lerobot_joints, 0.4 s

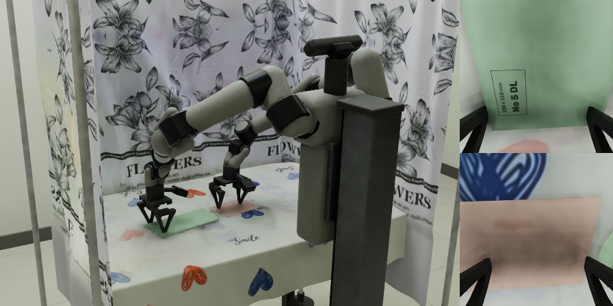R joints -64 8 -88 -63 -40 -34 -48, 418 42 22, 0 6 -100, -7 100 6, 89. L joints -43 60 -62 -93 -11 23 -61, 411 320 17, -6 0 -100, -100 -3 6, 90. Camera -1131 1080 824, 79 -53 -32, -56 -83 0
{"right_j1.pos": -64.3, "right_j2.pos": 7.6, "right_j3.pos": -87.7, "right_j4.pos": -63.2, "right_j5.pos": -39.8, "right_j6.pos": -34.2, "right_j7.pos": -47.5, "right_grip.pos": 99, "left_j1.pos": -43.5, "left_j2.pos": 60.2, "left_j3.pos": -62.2, "left_j4.pos": -93.2, "left_j5.pos": -10.8, "left_j6.pos": 22.7, "left_j7.pos": -61.4, "left_grip.pos": 100}

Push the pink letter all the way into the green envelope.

{"right_j1.pos": -67.2, "right_j2.pos": 4.8, "right_j3.pos": -88.5, "right_j4.pos": -64.6, "right_j5.pos": -34.8, "right_j6.pos": -32.1, "right_j7.pos": -57.7, "right_grip.pos": 100, "left_j1.pos": -43.0, "left_j2.pos": 60.2, "left_j3.pos": -62.6, "left_j4.pos": -93.1, "left_j5.pos": -11.0, "left_j6.pos": 22.6, "left_j7.pos": -61.4, "left_grip.pos": 99}
